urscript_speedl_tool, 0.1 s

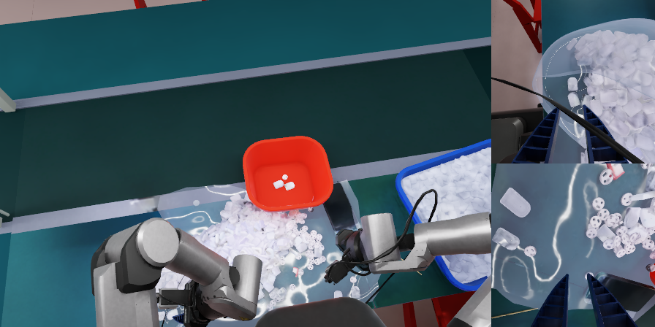R 290 1048 211, -1 99 12, -66 -10 74, 25. L -175 1008 56, -63 77 -10, -8 7 99, 30. Camera 1102, 0 91 42, 100 0 0

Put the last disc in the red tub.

speedl(in_tool([0.078, -0.136, 0.043, 0.16, 0.14, -0.38]), a=5) # right
rq_move(192) # right
speedl(in_tool([0.000, 0.000, 0.000, 0.00, 0.00, 0.00]), a=5) # left
rq_move(180) # left
